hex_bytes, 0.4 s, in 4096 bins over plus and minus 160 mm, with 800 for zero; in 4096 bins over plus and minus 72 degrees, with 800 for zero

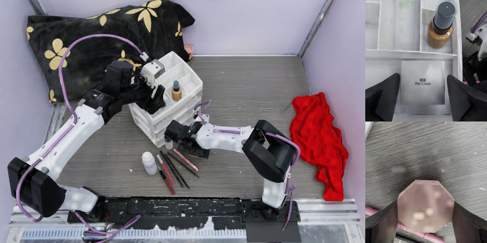R 35 943 409, 14 87 47, 96 -1 -26, 67. L -97 715 504, 62 55 56, 67 0 -74, 63. Camera 966, -1 87 49, 100 1 0

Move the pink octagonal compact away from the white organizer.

800800800800800800B468027F17F68057ED80046B
